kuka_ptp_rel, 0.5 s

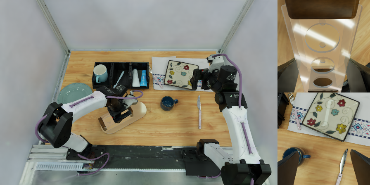R joints -1 56 58 -30 -12 -4, 311 -277 271, 86 20 -47, 21 -98 -3, 84. L joints -37 85 53 -47 5 22, 196 152 66, 8 -19 -98, -86 -50 3, 75. Camera -167 10 952, 50 2 -86, 1 -100 -1

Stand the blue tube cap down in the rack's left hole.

L: PTP_REL {A1 0.33, A2 0.02, A3 -0.06, A4 0.09, A5 -0.11, A6 -0.23}
L: GRIP(84.0)
